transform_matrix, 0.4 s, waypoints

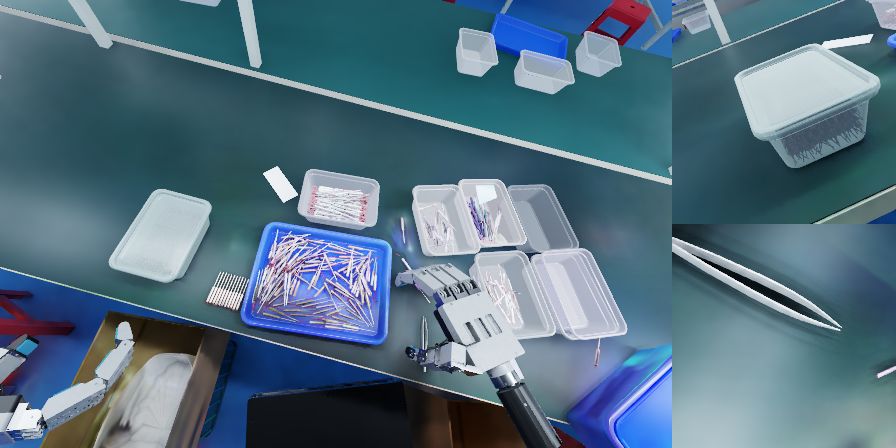R 369 -175 35, -10 17 -98, -92 35 16, 115, tips -102 -41 148, -147 -178 139, -118 -195 137, -89 -212 135. L 391 472 107, 94 -1 -35, -1 -100 1, 107, tips -104 45 145, -136 173 142, -106 187 141, -75 199 139. Camera 348 62 631, 41 -12 -90, -9 -99 10
right matrix: -0.371 -0.923 -0.105 0.369 -0.921 0.352 0.168 -0.175 -0.118 0.159 -0.980 0.035; gripper: 0.115; thumb: -0.102 -0.041 0.148; index: -0.147 -0.178 0.139; middle: -0.118 -0.195 0.137; ring: -0.089 -0.212 0.135
left matrix: 0.353 -0.012 0.936 0.391 0.004 -1.000 -0.015 0.472 0.936 0.009 -0.353 0.107; gripper: 0.107; thumb: -0.104 0.045 0.145; index: -0.136 0.173 0.142; middle: -0.106 0.187 0.141; ring: -0.075 0.199 0.139

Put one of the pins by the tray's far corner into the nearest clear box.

right matrix: -0.368 -0.925 -0.099 0.361 -0.924 0.352 0.149 -0.183 -0.103 0.146 -0.984 0.027; middle: -0.121 -0.200 0.135
left matrix: 0.353 -0.013 0.936 0.391 0.005 -1.000 -0.015 0.472 0.936 0.010 -0.353 0.106; gripper: 0.109; thumb: -0.103 0.046 0.144; index: -0.135 0.172 0.142
